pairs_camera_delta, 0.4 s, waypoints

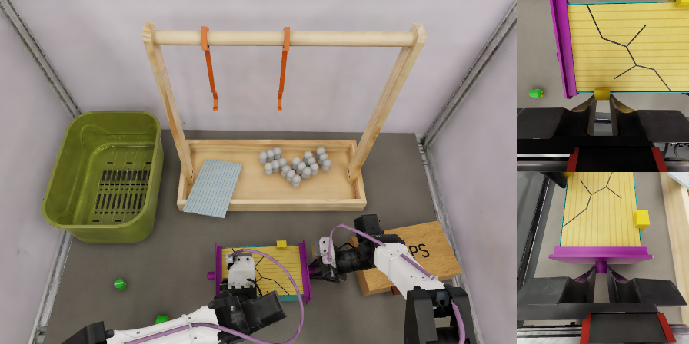R 144 267 981, -87 28 40, -4 -86 52, 22. L -44 325 911, -4 -8 100, 100 -4 3, 26. Camera 1050, 1 -50 -86

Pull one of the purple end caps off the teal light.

R: position x=+28 y=+3 z=-3 rotation rx=+0.4 ry=-0.7 rz=-0.6 grip=-22 | L: position x=-10 y=+1 z=+1 rotation rx=-0.3 ry=-0.3 rz=+0.2 grip=-26
